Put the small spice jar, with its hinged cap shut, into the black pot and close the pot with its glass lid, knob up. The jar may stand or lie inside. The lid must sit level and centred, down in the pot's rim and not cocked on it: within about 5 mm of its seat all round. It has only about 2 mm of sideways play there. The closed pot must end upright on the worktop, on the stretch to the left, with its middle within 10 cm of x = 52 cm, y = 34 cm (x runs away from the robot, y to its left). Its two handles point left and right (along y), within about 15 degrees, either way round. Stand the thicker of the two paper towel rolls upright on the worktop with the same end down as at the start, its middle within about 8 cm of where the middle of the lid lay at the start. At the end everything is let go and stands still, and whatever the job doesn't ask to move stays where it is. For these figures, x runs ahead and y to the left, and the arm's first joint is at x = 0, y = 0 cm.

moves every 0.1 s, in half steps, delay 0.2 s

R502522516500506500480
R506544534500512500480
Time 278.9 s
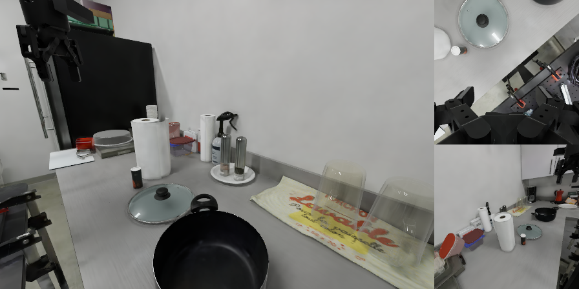C518 R403499366502600503505502400085

R509582561500530500481
R511604577498540502495
R510622589498556502500
R512624591498560504500
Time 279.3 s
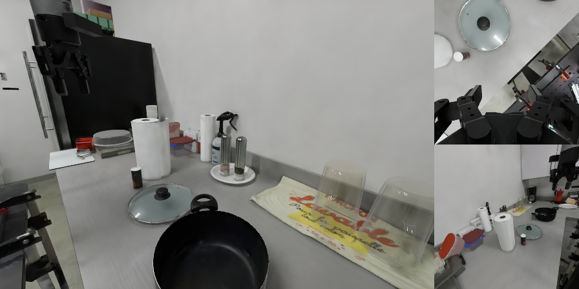C518 R405511375503600502489503401065

R510624589498568502500
R510624589498570504500
R508624588498572502500
R510626587498572504500
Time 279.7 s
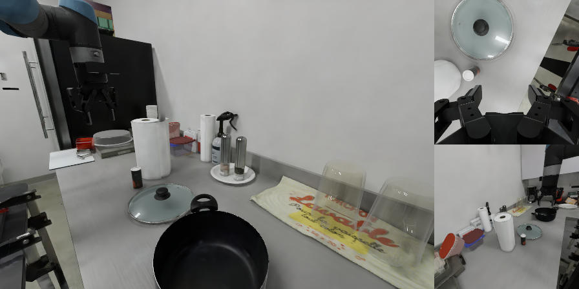C518 R408532392502600501450502413065

R510626587498568502500
R510626589500566502500
R510622589500558502500
R510620587500554502500
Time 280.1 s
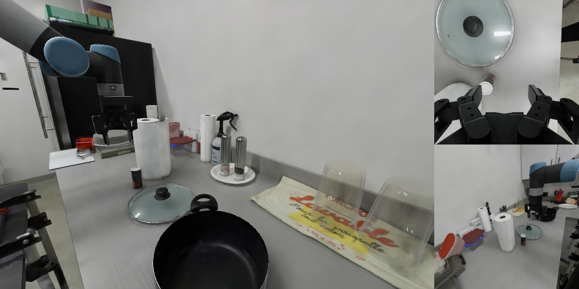C518 R411555409501600500417501444065

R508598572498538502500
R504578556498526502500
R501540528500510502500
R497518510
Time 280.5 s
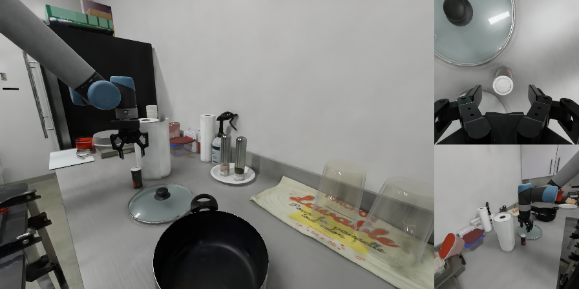C518 R413573422500600500405500468065

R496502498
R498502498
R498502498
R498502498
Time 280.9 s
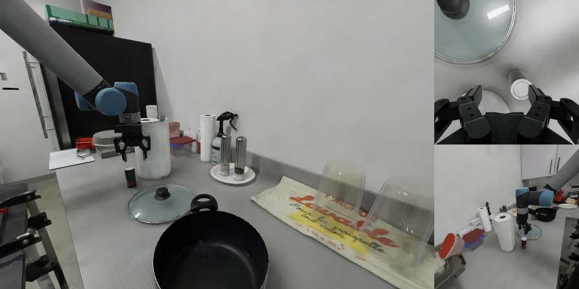C518 R413575424500600500405500470065

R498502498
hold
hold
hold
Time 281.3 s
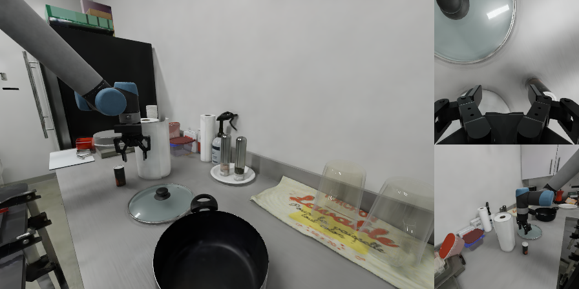C518 R413575424500600500405500470065

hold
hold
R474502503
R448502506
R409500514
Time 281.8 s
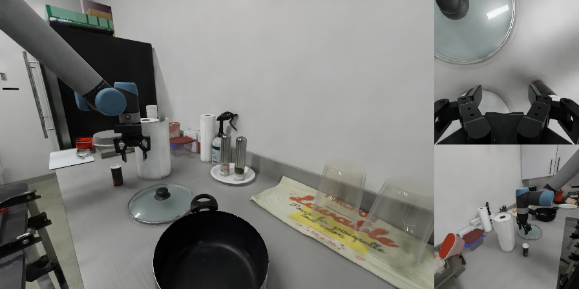C518 R412575424500600500405500470065

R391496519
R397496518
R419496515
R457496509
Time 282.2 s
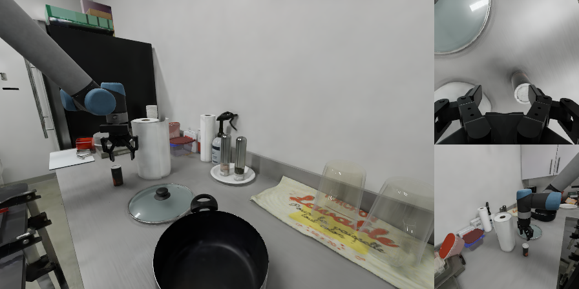C518 R394576426500600500405499469065

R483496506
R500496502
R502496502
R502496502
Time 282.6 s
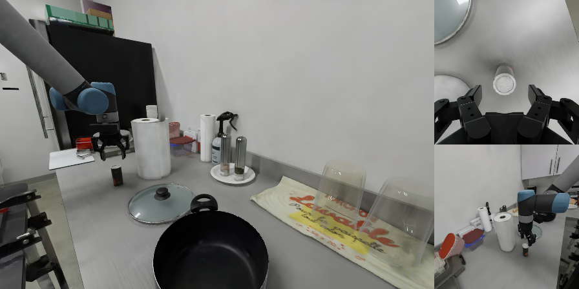C518 R389575427500600500405500469065

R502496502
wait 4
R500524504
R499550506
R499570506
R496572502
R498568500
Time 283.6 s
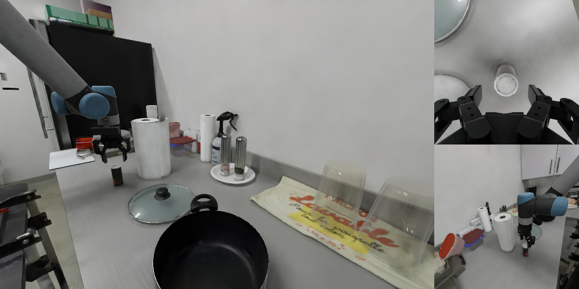C518 R389582428500600501405500470065

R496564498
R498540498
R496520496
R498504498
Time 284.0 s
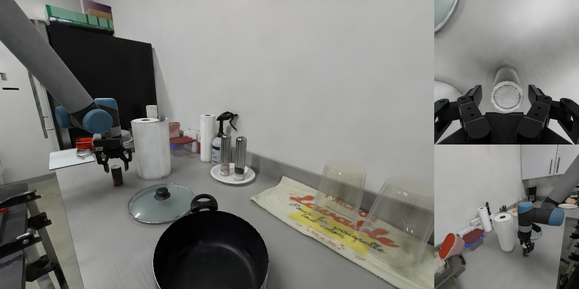C518 R389592429500600501405500470065

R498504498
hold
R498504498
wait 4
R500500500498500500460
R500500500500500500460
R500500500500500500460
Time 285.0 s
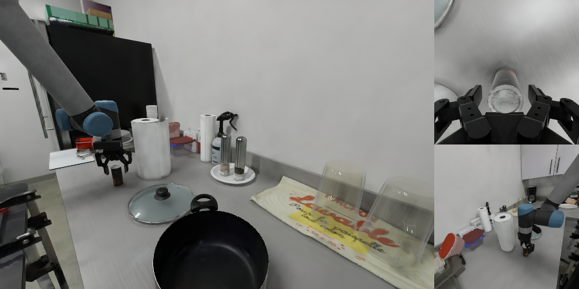C518 R389593428500600500405500470064

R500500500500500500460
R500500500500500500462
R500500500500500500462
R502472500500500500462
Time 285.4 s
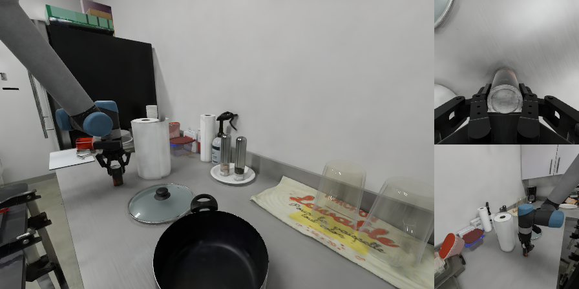C518 R389593428500600500405500469038

R502446500
R515402488500496500490
R526380479500492500490
R557378451502488500490
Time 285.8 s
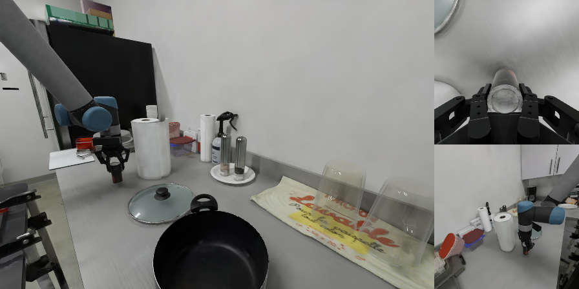C518 R389585428500600499405499469038

R577394433502488498490
R598424410502486498490
R604444404500484500490
R611472397500482500490
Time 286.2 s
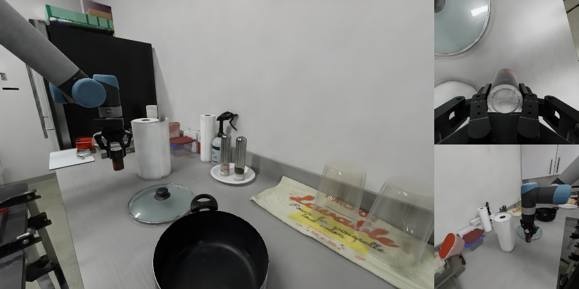C518 R401566417500600500408500461038

R611482397500482500490
R611492395500482500490
R611492395500482500490
R610494393500480500490
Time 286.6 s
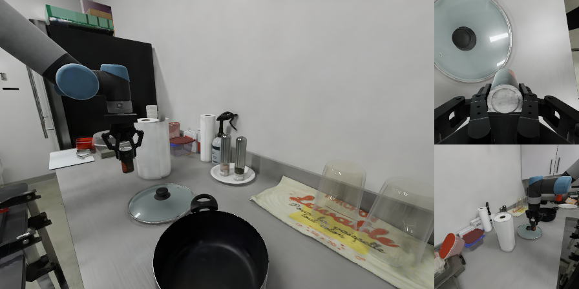C518 R421562398500600500413500451038

R610492393500480498490
R613492394500480498490
R613492394500480500490
R613494394500480500490
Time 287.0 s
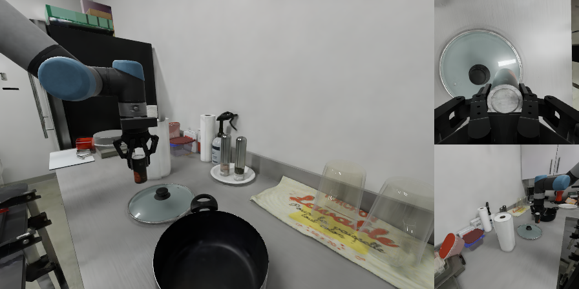C518 R441561379500600500420500440038

R612494392500480500490
R612494392500482500490
R612494392500482500490
R613494394500484500490
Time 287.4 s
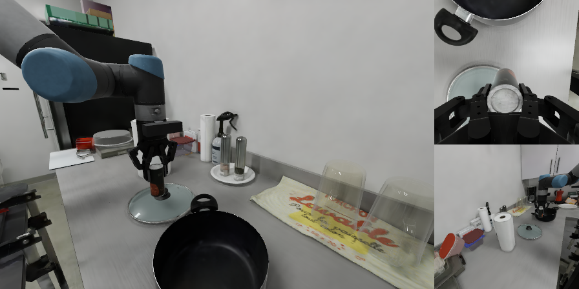C518 R461561360500600500429500430038

R611496395500484500490
R609494395500486500490
R605496397500488500490
R587496416500492500490
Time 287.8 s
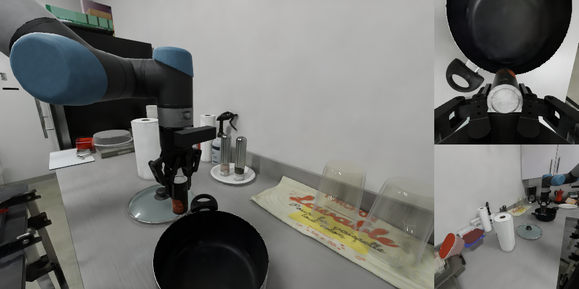C518 R481560341500600500436500423038

R567498434
R534496464
R514498484
R502498498
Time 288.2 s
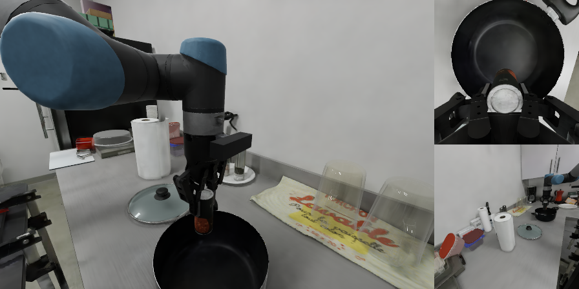C518 R494560328500600500439500421038

R502498498
R502498498
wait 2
R507526491
R513552486
R518598480
R516622480
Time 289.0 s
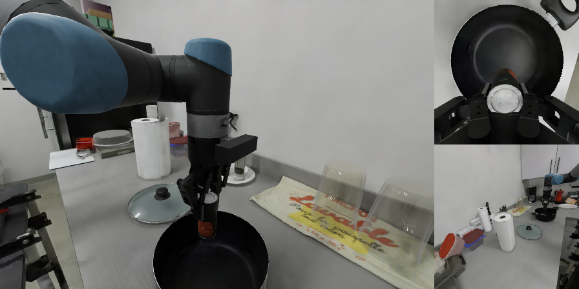C518 R496564327500600500439500421038

R510628485
R503614492
R500582498
R498558498
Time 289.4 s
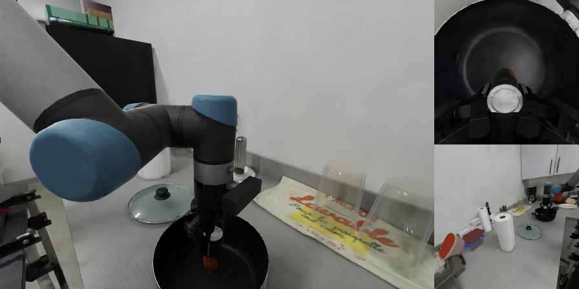C518 R498585324500600500439500421038

R498526498
R498512498
hold
hold
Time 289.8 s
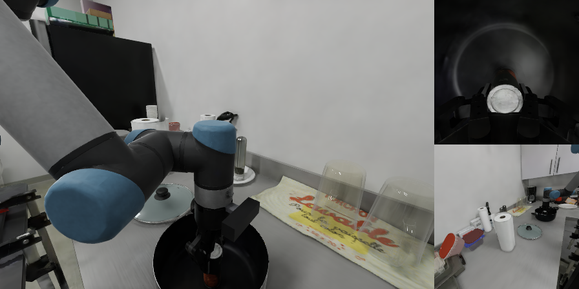C518 R498592324500600500439500421038

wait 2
R500500500500498500520
R500500500500498500520
R500476500500500500520
R500454500500500500515
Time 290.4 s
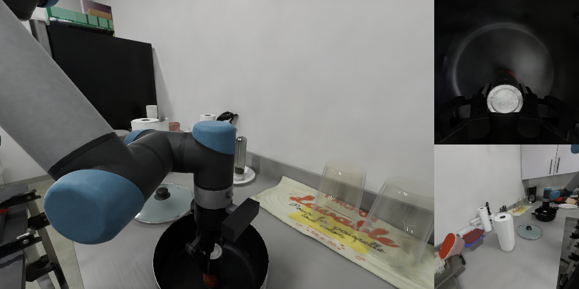C518 R498592324500600500440500420043

R495422493
R490408485
R469412457
R450430433500502498500
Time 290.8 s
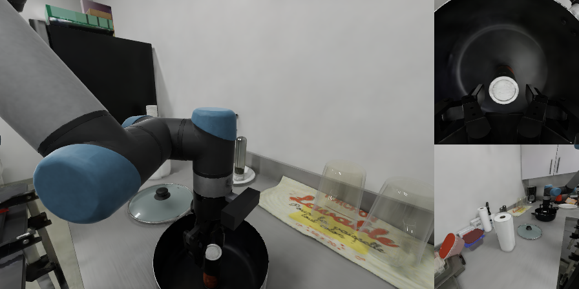C518 R497581323499600500440500420058

R431460409
R427478404500504500500
R436496419
R452498437
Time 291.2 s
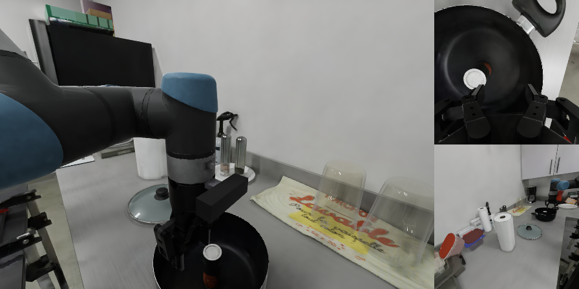C518 R486573309500600500439500421058

R478498468
R492494485
R502494500
R502494500
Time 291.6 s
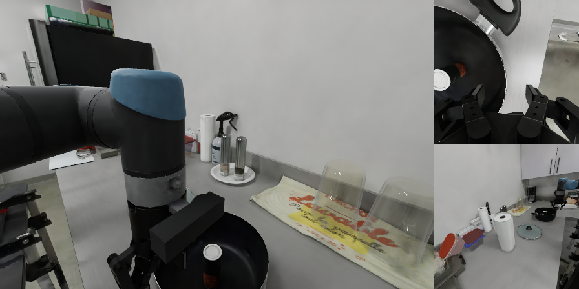C518 R479573301499600500438499422058

R502496500
R502496500
R500496500
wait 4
R500518500500500500478
R498536500500500500478
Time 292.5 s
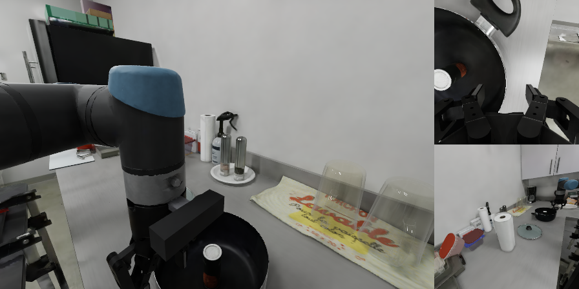C518 R479573301500600500438500421058

R498552498500500500479
R498554498500500500494
R498556500
R498556500
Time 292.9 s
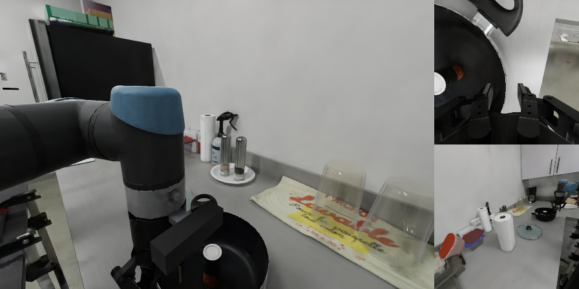C518 R480580301500600500438500421036

R498552500
R498548500
R496530500
R496516500
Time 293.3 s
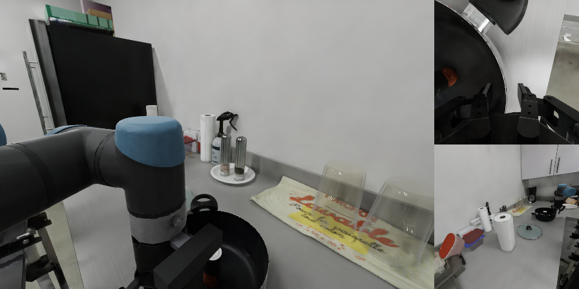C518 R480588300500600500438500421036

R498506500
R498504500
R498504500
hold
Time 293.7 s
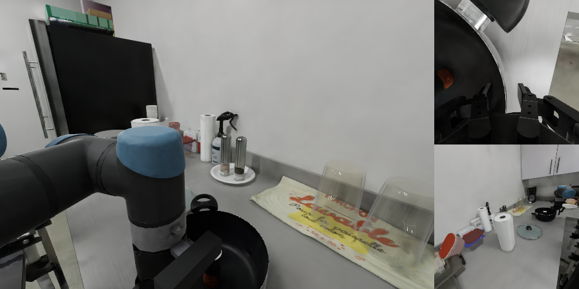C518 R479590301500600500438500421036

hold
hold
R500500500500500500464
R500500500500500500464
R500500500500500500465
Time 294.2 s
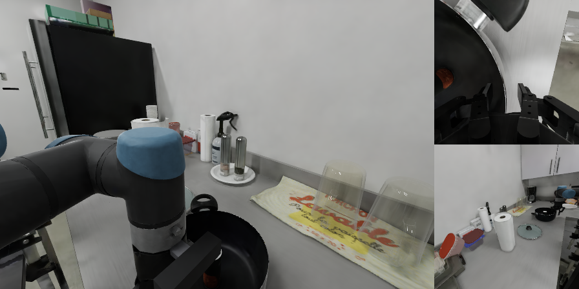C518 R479590301500600500438500421035

R500500500500500500480
R500500500500500500494
hold
R500480500
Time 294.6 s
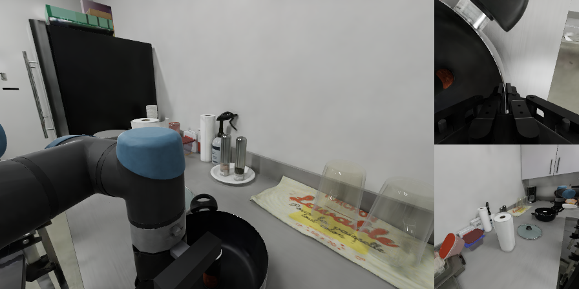C518 R479590301500600500438500421003

R500460500
R502438500
R504432500
R506450499
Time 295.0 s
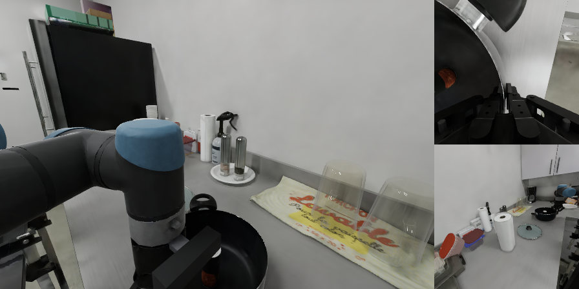C518 R479585301499600500438499421004

R506474499
R506492499
R506492499
R504494500
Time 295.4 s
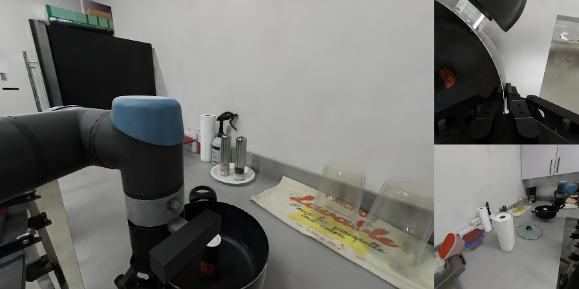C518 R479580301499600500438499421004

R504496500
R502496500
hold
hold
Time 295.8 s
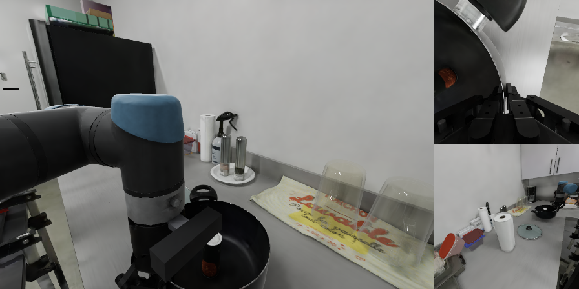C518 R479579301500600500438500421004

hold
hold
R485494514500498500496
R471486526500496500496
R445474549500490500496
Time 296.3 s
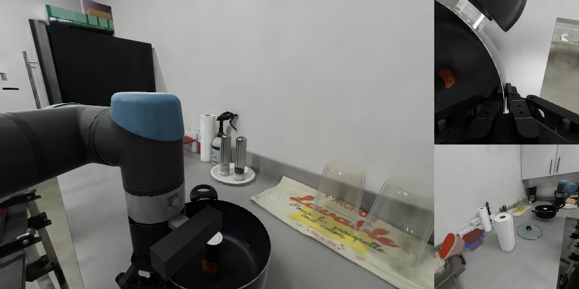C518 R479579301500600500438500421004

R432466560500486500496
R418462574500480500496
R414462578500476500496
R411466583500472500496
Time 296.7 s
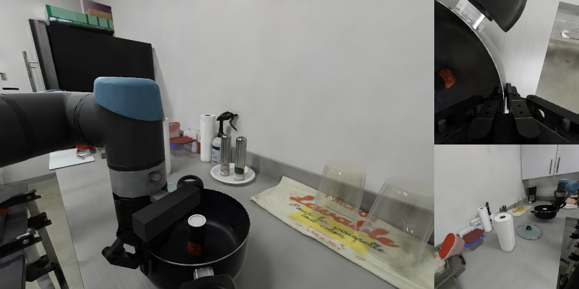C518 R468573311500600500444500417004

R411468583500470500496
R413474581500470502496
R413478581500468502496
R411484583500468502496
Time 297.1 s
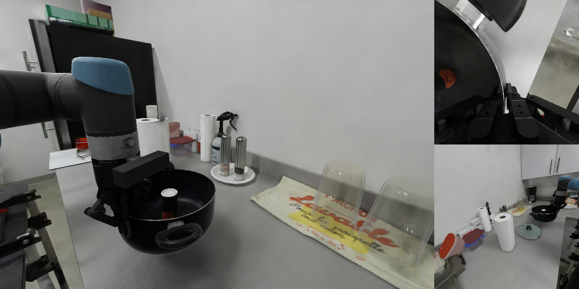C518 R452567325500600500460500408004

R409488583500468500496
R407492585500470500496
R407496585500472500496
R403502586500474502496
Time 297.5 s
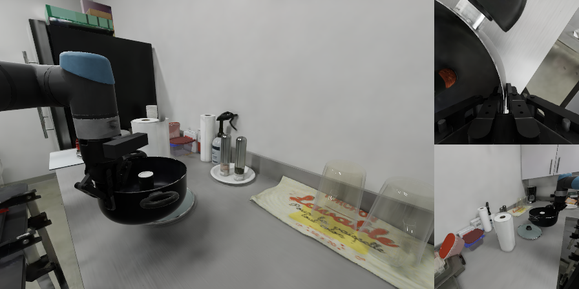C518 R436564340500600500479500402004

R401506584500476502496
R395508585500480502496
R391510587500482500496
R383510588500490500496
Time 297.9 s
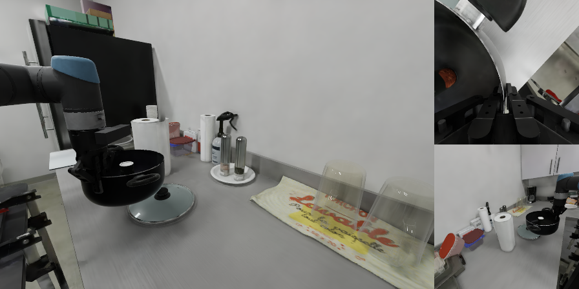C518 R418565355500600500494500400004

R379510586
R377510587
R377510587
R380512592
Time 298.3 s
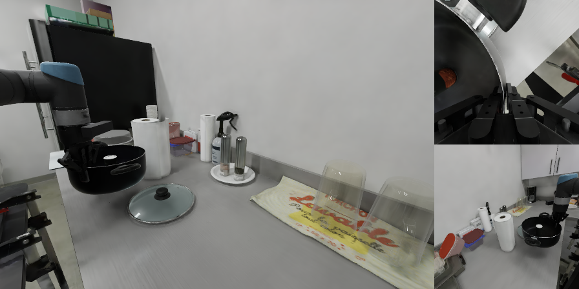C518 R397566371500600500498500400004

R384514596
R395518605
R402518610
R417522620
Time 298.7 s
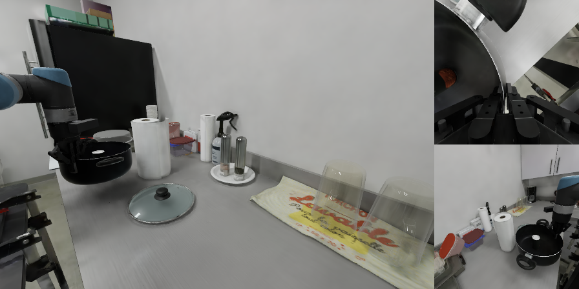C518 R376568389500600500498500400004

R426524627
R449530633
R461534631
R478550603
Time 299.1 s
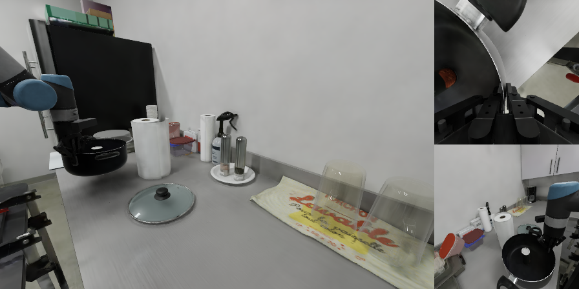C518 R363572412500600500498500400004

R485564576
R492570535
R496564517
R498550500
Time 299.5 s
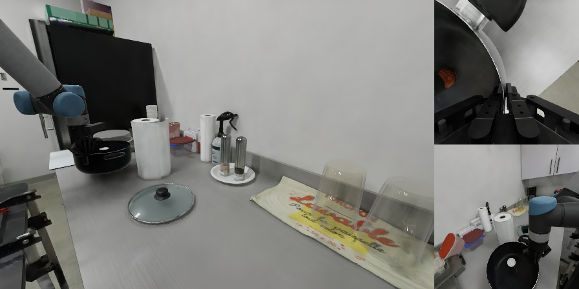C518 R360582427500600500498500400004

R498540500
R498522498
R496512498
R496506496
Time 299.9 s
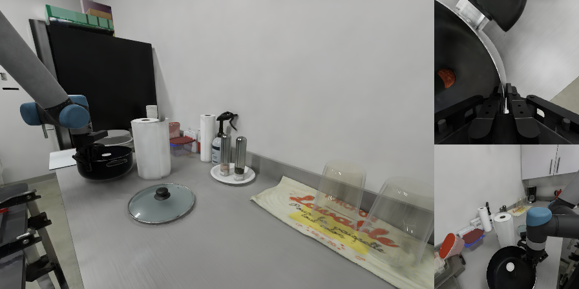C518 R360589428500600501498501400004

R496506496
R498504496
R498506496
R498504496
R498504498
hold
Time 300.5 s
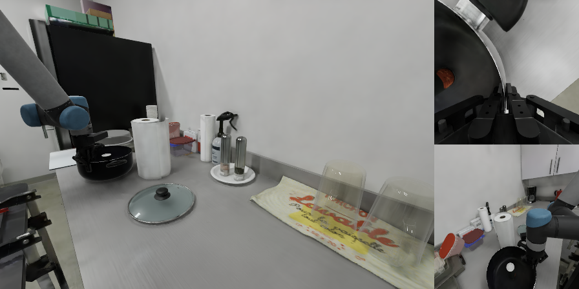C518 R360590428500600500498500400004

hold
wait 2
R500500500500500500540
R500500500500500500540
R500474500500500500540
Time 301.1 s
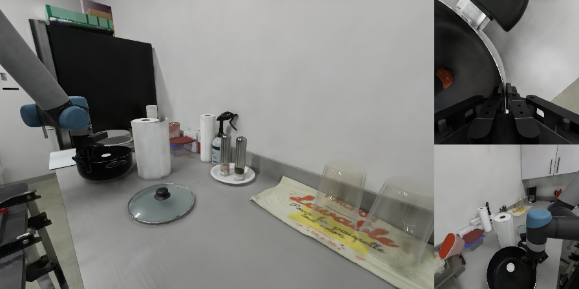C518 R359590428500600500498500400004

R500450500500500500540
R506426497500500500538
R512420497500500500526
R549430486502500500514
